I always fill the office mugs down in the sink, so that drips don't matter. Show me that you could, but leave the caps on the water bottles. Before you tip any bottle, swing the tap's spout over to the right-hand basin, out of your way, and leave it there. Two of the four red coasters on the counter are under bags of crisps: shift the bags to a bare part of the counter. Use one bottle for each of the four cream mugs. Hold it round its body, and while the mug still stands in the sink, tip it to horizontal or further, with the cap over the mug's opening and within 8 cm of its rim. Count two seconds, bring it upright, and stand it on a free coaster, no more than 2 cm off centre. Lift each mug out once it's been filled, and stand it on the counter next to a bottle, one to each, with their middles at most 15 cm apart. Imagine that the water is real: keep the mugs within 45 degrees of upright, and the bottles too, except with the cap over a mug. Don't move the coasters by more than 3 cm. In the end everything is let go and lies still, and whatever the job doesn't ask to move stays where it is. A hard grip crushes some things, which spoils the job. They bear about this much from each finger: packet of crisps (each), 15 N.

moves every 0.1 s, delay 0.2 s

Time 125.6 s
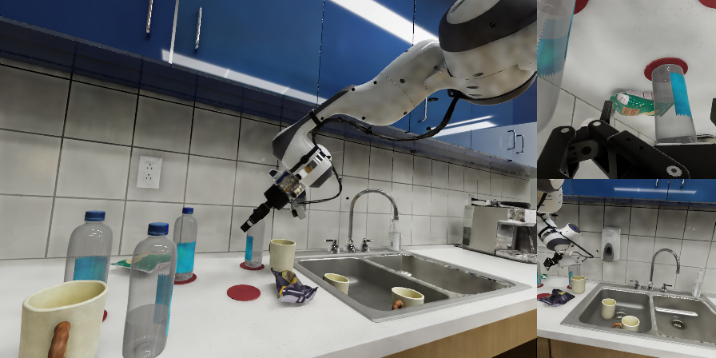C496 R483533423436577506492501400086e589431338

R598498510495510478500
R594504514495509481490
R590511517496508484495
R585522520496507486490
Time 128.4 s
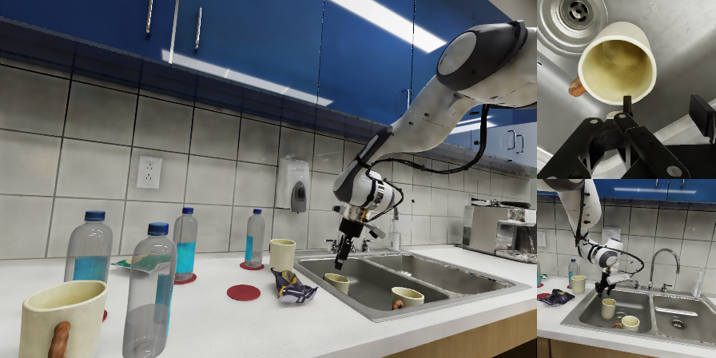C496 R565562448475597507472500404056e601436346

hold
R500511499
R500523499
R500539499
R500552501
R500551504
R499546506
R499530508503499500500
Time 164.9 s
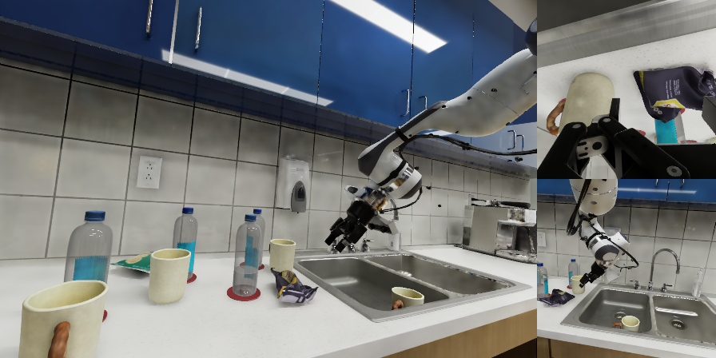C496 R553542424439579493512501401075e629431333

R581520520499515485500
R580518523498516485493
R578517526498516486495
R576517527498516486493
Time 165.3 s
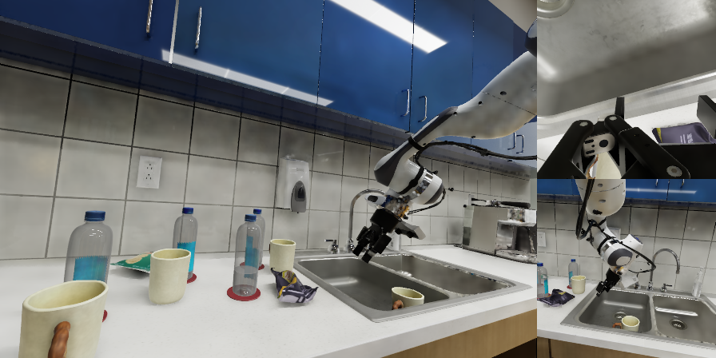C496 R579550431451587501499501400067e630430331

R575517528497516487500
R569518527497515488494
R564519527497514490500
R549517524497512493495
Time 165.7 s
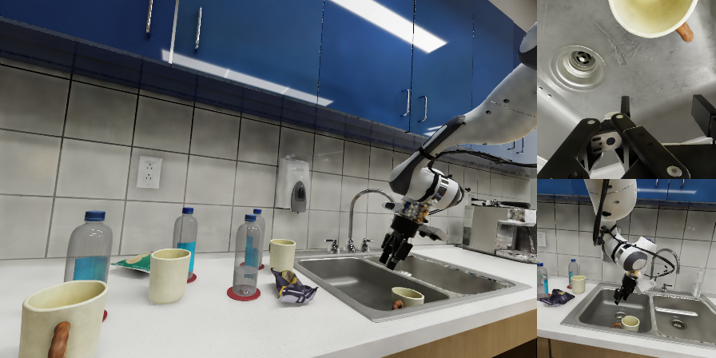C496 R604555438465594506485501401059e631432333

R538515520497510495500
R520511514497507498500
R508507509497505499500
R500503505498504500500
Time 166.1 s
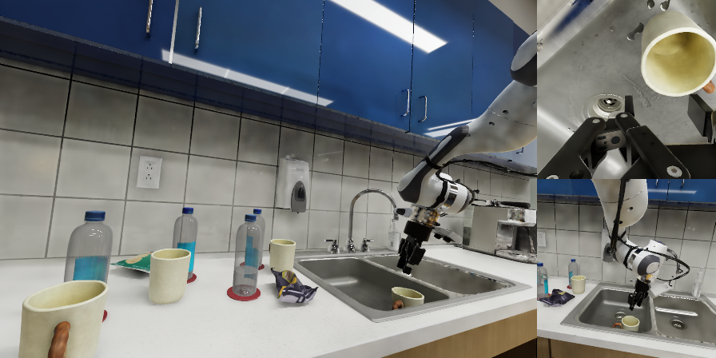C496 R621560444474596508476502403054e632435336

R498502502498503500500
R498501500498503501500
R499501500498503501500
R499501500498503501500
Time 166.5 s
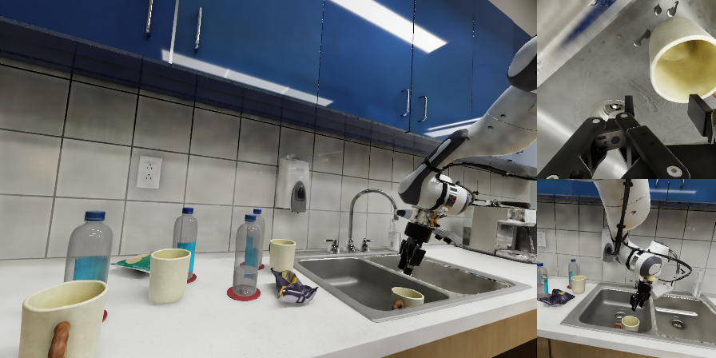C496 R622561445475596509475502403054e633437338

hold
hold
hold
hold
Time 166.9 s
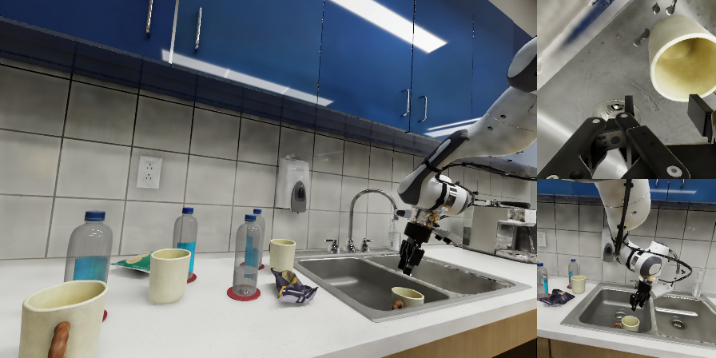C496 R622561446475596508472501404054e633437338

hold
hold
hold
R500512499
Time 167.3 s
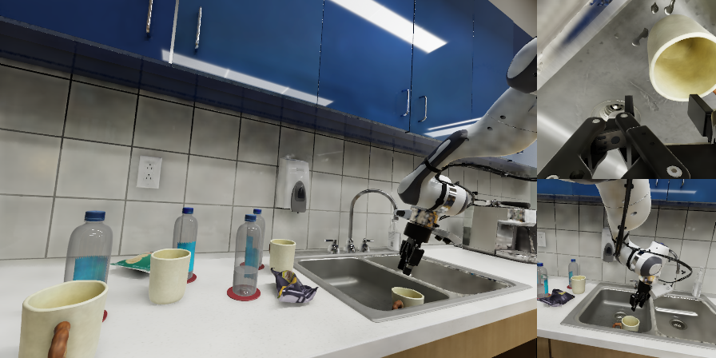C496 R622561445474596508472500404054e633438339

R500524499
R500540500
R500551502
R500549505
R500543507
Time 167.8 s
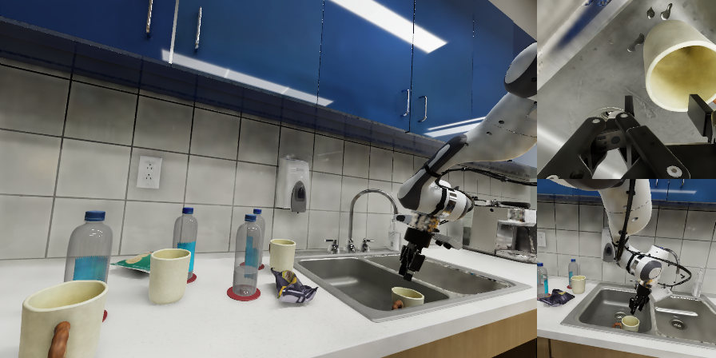C496 R622567444475597505472498404054e634440341

R500527508
R500514508
R501504508503500499500
R501500507503500499500
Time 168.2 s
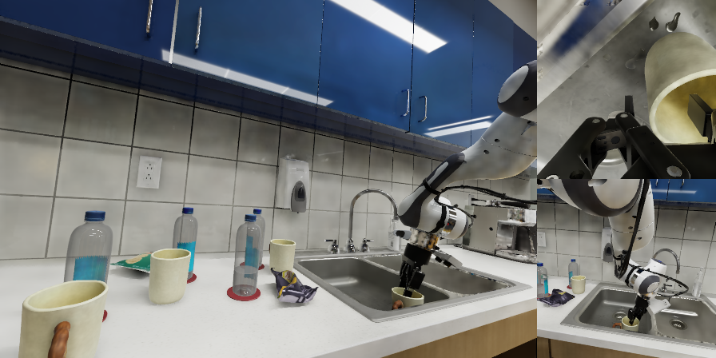C496 R622580443474596505472497404054e636446345

R501499506503500499500
R501500505
R501501504
R501502503
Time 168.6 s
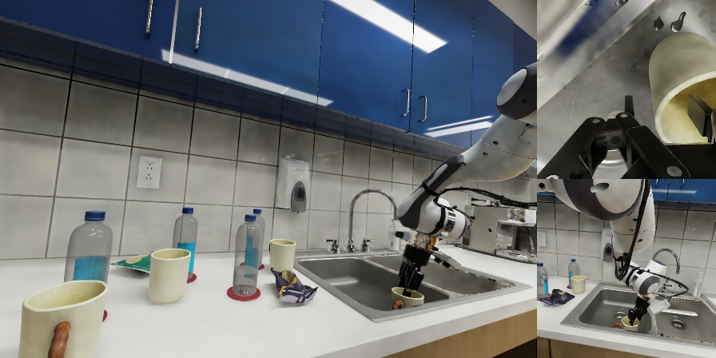C496 R622580444474596505473498404054e636447346

R501502503502501499460
R500502502502500500460
R499502500501500500460
R499501499500500500460
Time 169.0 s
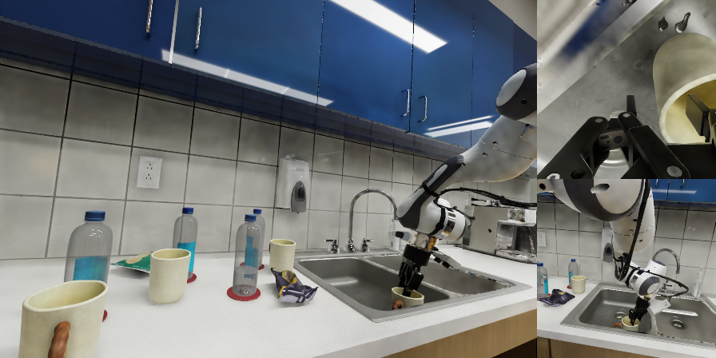C496 R622581445475597507472499404045e636448346

R499501498500500500470
R500500498500500500479
R500500498500500500489
R500500498500500500491
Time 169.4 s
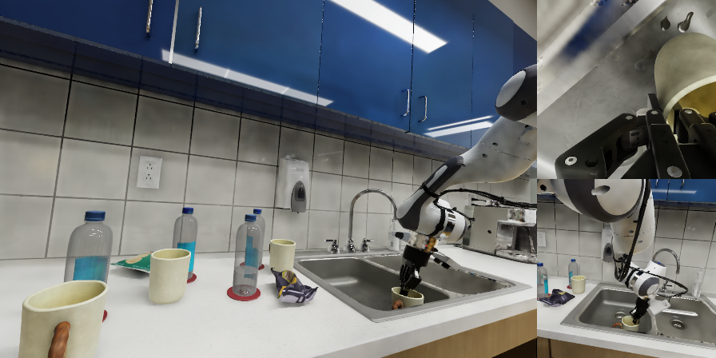C496 R622581446475596507472500404010e636448346

R500484498500500500491
R500469498500500500491
R500457498
R499448497
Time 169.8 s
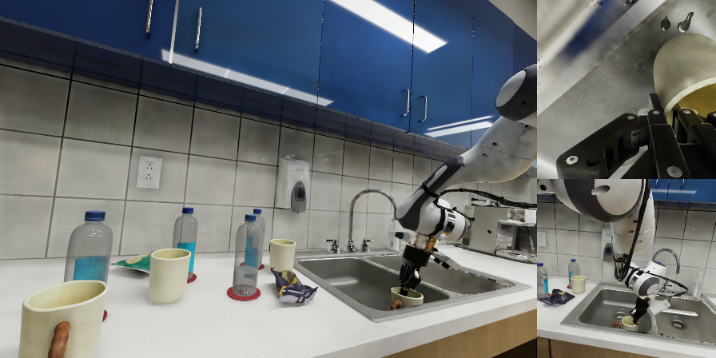C496 R622581446475597507472500404009e636447346

R498455493
R497466491
R496477489497501502492
R495484490497501503492
